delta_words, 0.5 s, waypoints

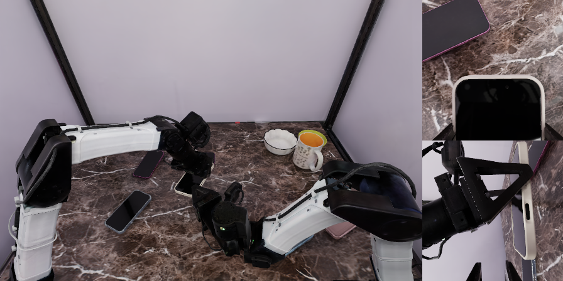R -46 525 402, -49 11 86, 12 99 -6, 24. L -50 565 519, 26 90 34, 90 -10 -43, 75. Camera 666, -1 64 76, 100 1 0

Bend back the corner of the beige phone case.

R left 3 down 12 away 5 cw 1 close 15 L down 3 tipaway 0 close 20
